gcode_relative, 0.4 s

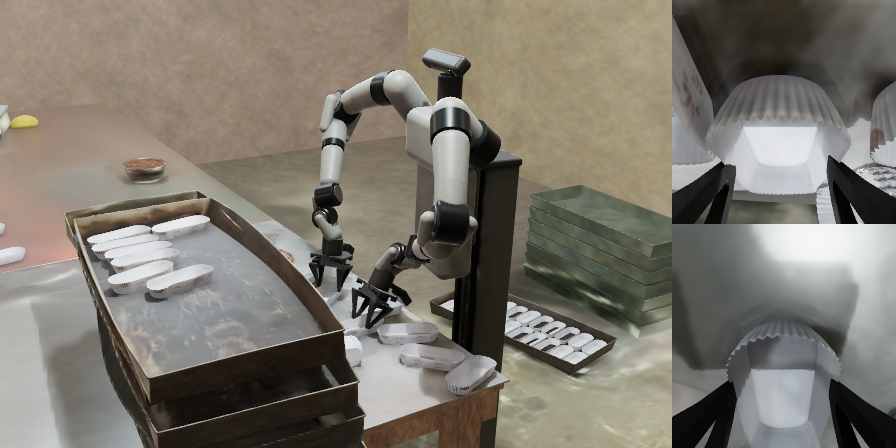R 236 -168 34, 13 13 -98, -70 71 0, 59. L 223 48 32, 49 11 -87, -21 98 0, 57. Camera 858 1644 914, -31 -89 -34, -94 33 0

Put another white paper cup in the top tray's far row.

T1 G91 G1 X0.3 Y1.3 Z35.2 A0.0 B0.0 C0.0 S57.1
T2 G91 G1 X1.1 Y-0.8 Z36.0 A0.0 B0.0 C0.1 S55.6
